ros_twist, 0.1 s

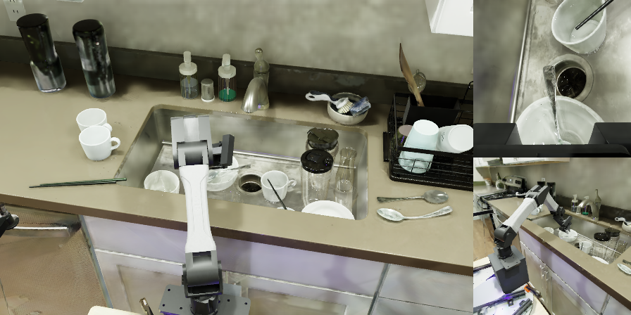R 563 105 -103, 47 -52 -72, -86 -9 -50, 24. Camera -551 -181 993, 72 14 -68, 19 -98 0

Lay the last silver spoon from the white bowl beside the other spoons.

twist: {linear: {x: 0.017, y: -0.021, z: -0.020}, angular: {x: 0.00, y: 0.00, z: 0.00}}
gripper: {position: 0.025}
